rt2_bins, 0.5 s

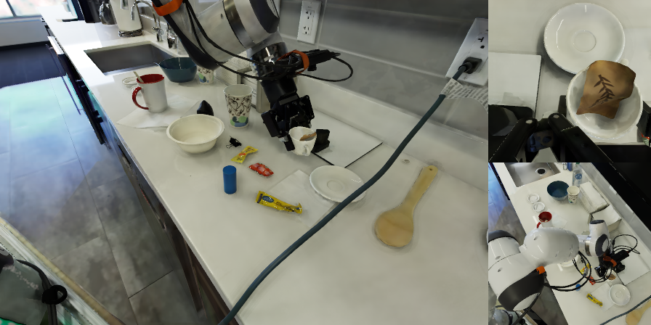R 545 -275 72, -20 -57 -80, -95 31 1, 61. Camera 80 -399 393, 66 40 -64, 51 -86 0

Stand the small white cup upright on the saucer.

0 128 128 128 128 128 128 191
